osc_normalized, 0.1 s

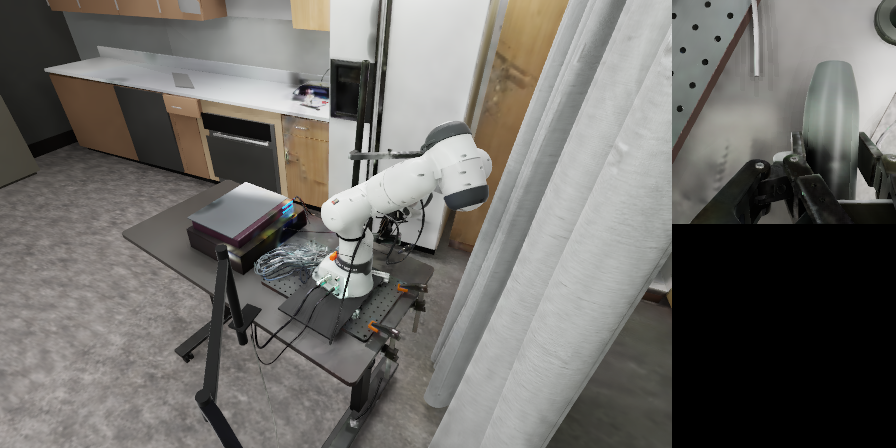R 257 51 48, -26 30 -91, 87 48 -9, 41. Camera -800 -475 956, 67 47 -58, 57 -82 0

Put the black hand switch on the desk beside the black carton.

[-0.008, -0.006, -0.002, -0.008, 0.003, 0.004, 0.98]
